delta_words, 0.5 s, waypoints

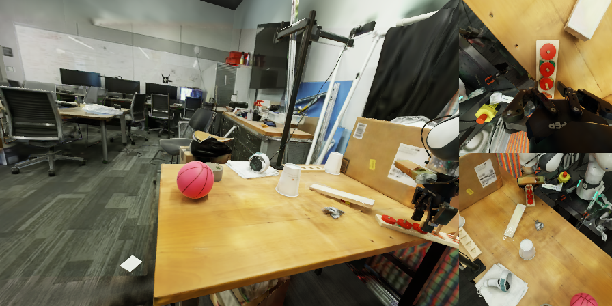R 633 296 481, -1 100 0, 36 0 93, 50. Camera 330, 4 29 96, 99 -13 0

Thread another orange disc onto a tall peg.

R up 3 away 4 tipaway 0 open 8
